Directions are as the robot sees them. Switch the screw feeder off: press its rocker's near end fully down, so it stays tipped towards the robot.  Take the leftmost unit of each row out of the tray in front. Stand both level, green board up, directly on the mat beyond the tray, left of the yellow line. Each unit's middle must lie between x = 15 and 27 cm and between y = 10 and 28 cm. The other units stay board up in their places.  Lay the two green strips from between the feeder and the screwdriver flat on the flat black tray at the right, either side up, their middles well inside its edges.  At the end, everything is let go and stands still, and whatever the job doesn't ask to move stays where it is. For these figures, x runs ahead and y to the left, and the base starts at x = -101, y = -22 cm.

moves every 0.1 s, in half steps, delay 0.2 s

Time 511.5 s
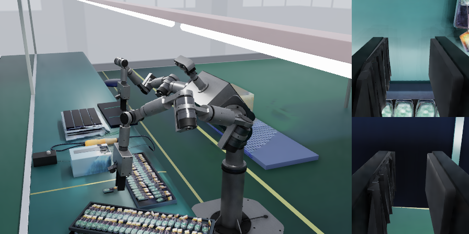C520 R413682790494600496460501591021e446656832 L443691567488599496461500592026e508586541 E500533

R490500384503500499500 L611496451501488496500
R490500384 L598498459503488497500e583508436
R490500384 L582502466503490497500e574516443
R490502384 L549516479
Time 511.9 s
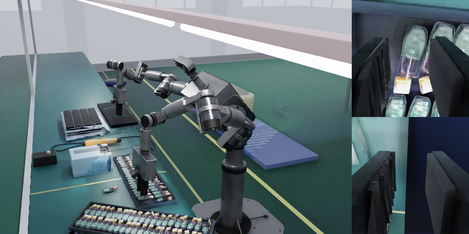C520 R410681763493600495459502591021e434636826 L466691557492600496453500588026e525583528 E500533

R491502387 L521526491
R491502382502500501500 L510516497
R490500384 L503504499
R491502382e466444381
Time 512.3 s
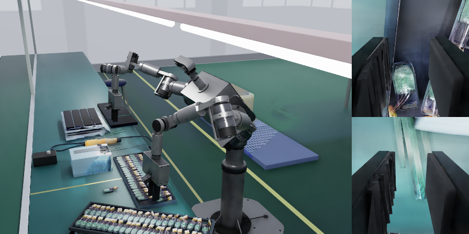C520 R407681737493600495459502591021e422616809 L476693553493600496450500587026e534586521 E500533

R490502384503502499500e473456379
R490502384
R491502382 Le498490510
R492514380 Le497488512
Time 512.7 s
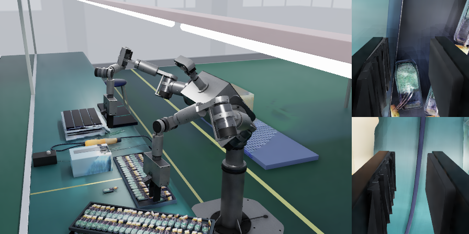C520 R405681711493600496460501592021e415605784 L476694552493600496450500587026e534586521 E500533

R492524385
R495548427
R498572461
R499564487
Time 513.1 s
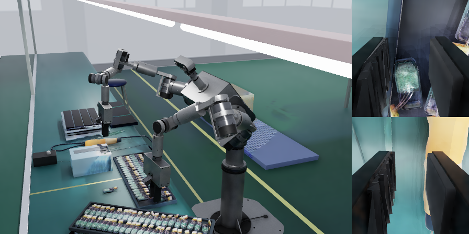C520 R403684686494600495460502592021e413605761 L477694553494600497449500586026e534585522 E500533

R501544498
R502522501
R501506503
hold
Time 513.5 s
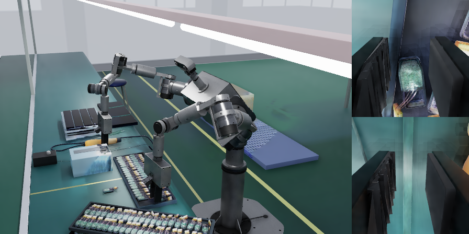C520 R403695682494600496460502591021e412610755 L478694552494600497449500586026e535585522 E500533

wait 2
R501514498 L503506503500492500500
R501528496 L509512506500484500500
R503530499 L509516504500488500500
R502522501 L506516502500492500500
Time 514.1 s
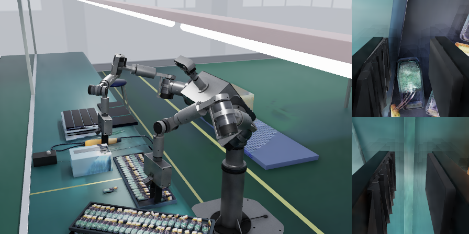C520 R403697682494600496460502592021e412611755 L478695552494600497446499584026e534584522 E500533

R500516500 L504514501
R500510500 L500508500
R499504502 L501504498
Le497494507
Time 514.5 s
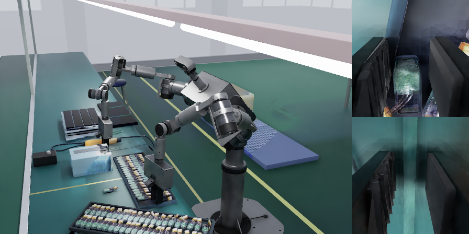C520 R403701682494600496460502592021e411612754 L478697553493600496441499581026e534584523 E500533

Le496492509
hold
hold
hold
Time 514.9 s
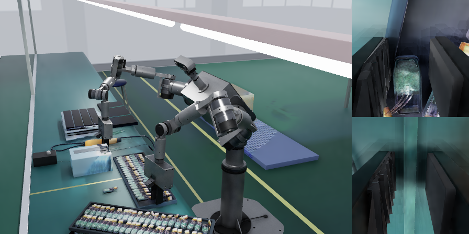C520 R403702682494600496460502592021e411613754 L478697553493600496441499581026e534583524 E500533

R500504500
R500504500
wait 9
L499500502
R502502501500502500486 L500500500500500500487
R502504501500502500486 L500502500500500500487
L500502500500500500494
L500500500500500500495
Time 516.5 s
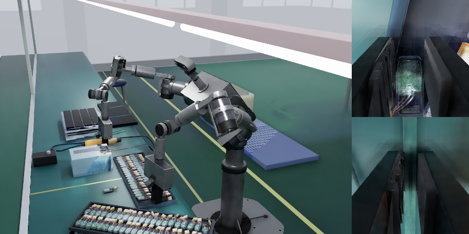C520 R403702682494600496461502592008e411613754 L478697553493600496441499581019e533583524 E500533

L500500500500500500495
L500502500501500498505
R499482502500500500508 L500484500
R499464504 L499466502
R497444503 L497462501
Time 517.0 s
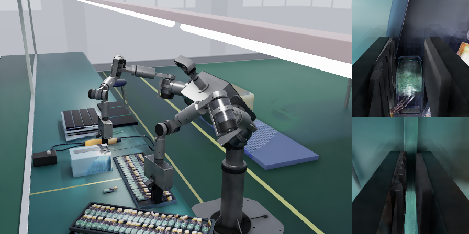C520 R403702682494600496461501592006e411612754 L479697553494600496441499581019e534583524 E500533

R499432504 L497466501
R497446501 L497482501
R498460499 L497494501
R500480500 Le501490509
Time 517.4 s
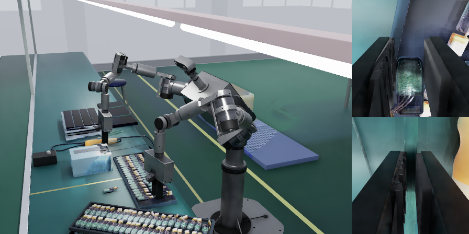C520 R403690683493600496460501592006e413608755 L479691553494600496441500581019e536581524 E500533

Le501492509
hold
hold
hold
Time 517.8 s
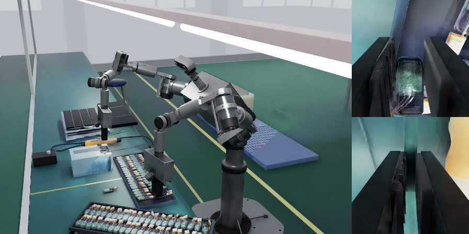C520 R402687683493600496461501592006e413606756 L479690553494600496441500581019e536581525 E500533

R504500517 L484502502
R507498535 L468502504
R512494561 L443502507
R518492578 L426502511
R524490600 L419502514
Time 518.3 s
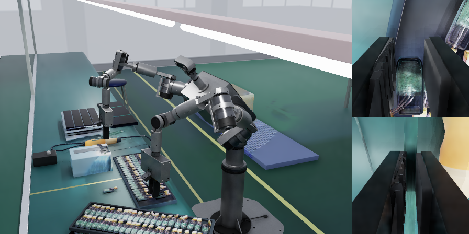C520 R404686688493600496459501591006e413606761 L474690553494600496441499581019e533581527 E500533

R526488616 L412504514
R528486622 L410504513
R530486624 L412504516
R526488627 L409504517
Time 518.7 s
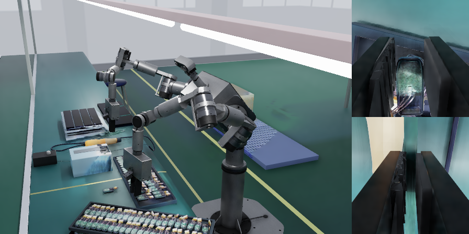C520 R410684710493600496459501591007e415606783 L455690555493600496441499581019e519583534 E500533

R523490626 L409504517
R516494625 L420510515
R511496621 L429512510
R504502618 L456526508
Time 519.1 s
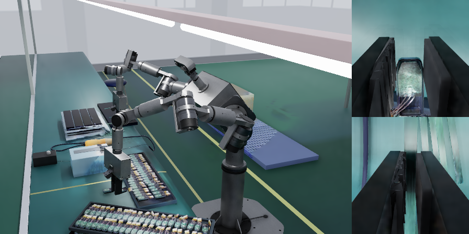C520 R415682739494600497460500592007e423616810 L436690558493600496441499581019e505589543 E500533

R496506613 L478536506
R484512605 L490534503
R475518606 L497534501
R475522596 L500520500
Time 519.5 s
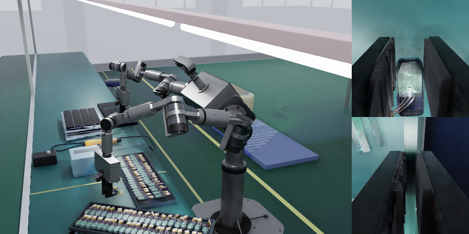C520 R415683767493600498460499592007e435639827 L427695560494600496441499581019e496595549 E500533

R478526582 L502504501
R486538557e533572494
R494550532e530560495
R495544513
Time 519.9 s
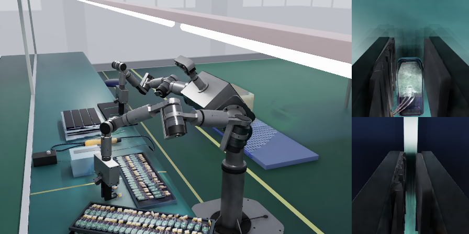C520 R410688787492600497460500592007e445660831 L427699561494600497442499581019e495597549 E500533

R501538503
R502520501
R500504500
hold
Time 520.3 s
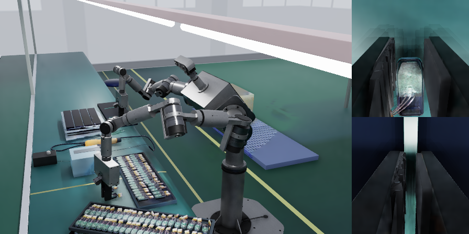C520 R410696790493600496461501592007e450668830 L427699561494600497442499581019e495597549 E500533

hold
R500502500500500500514 L500500500500500500514
R501502498500500500514 L501500498500500500507
hold
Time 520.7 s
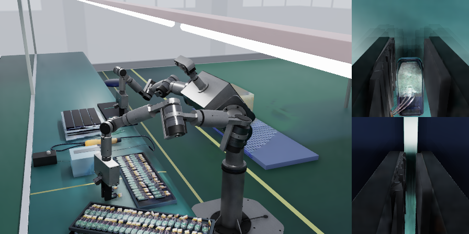C520 R410697790493600496461501592011e451669830 L427699561494600497442499581023e495597549 E500533

hold
hold
hold
hold
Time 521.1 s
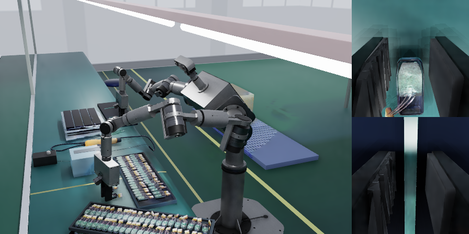C520 R410697790493600496461501592020e450668830 L427699561494600497442499581027e495596549 E500533

R500482500 L500482500
R500462500 L500464500
R498438506500500500513 L500438506499500502511
R499420514500500500513 L499420514499500502511
R498422523499500502530 L497420525500500500527
R498424527499500502527 L498424532500500500524
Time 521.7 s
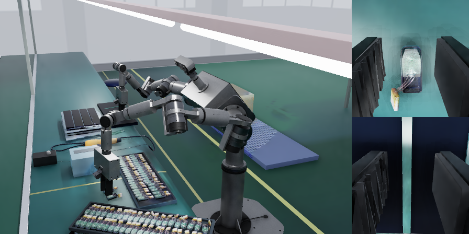C520 R410687792493600497461500592032e446663830 L427690561494600496442500581036e497593550 E500533

R498444523500500500517 L498444527499500502516
R497464514500500500511 L498464516501500503511
R500482506 L499482508
Re506492507 L499494502
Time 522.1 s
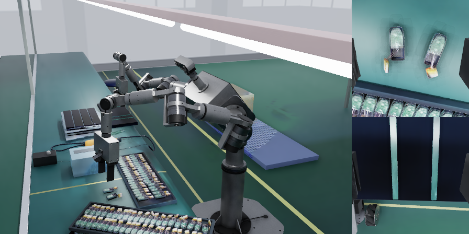C520 R410673796493600496461501592071e441655829 L427676567494600496442500581071e499588554 E500533

Re508494507
hold
hold
hold
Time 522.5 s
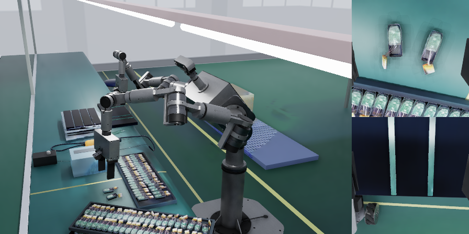C520 R410672797493600497461500592072e441653830 L427674567493600496442499581072e499587554 E500533

hold
hold
hold
hold
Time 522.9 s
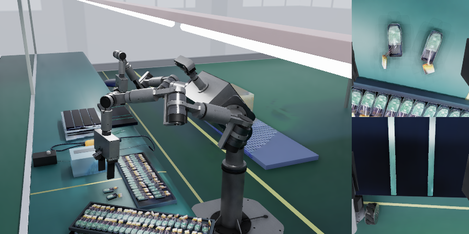C520 R410671797493600497461500592072e441653830 L427674567493600496442499581072e499587554 E500533

hold
hold
hold
hold
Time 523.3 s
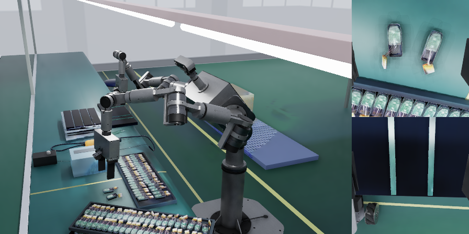C520 R410672797493600497461500592072e441653830 L427674567493600496442499581072e499587554 E500533

hold
hold
hold
hold
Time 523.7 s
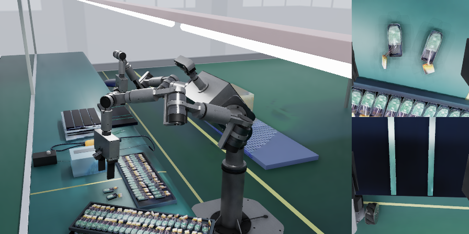C520 R410672797493600497461500592072e441653830 L427674567493600496442499581072e499587554 E500533

done
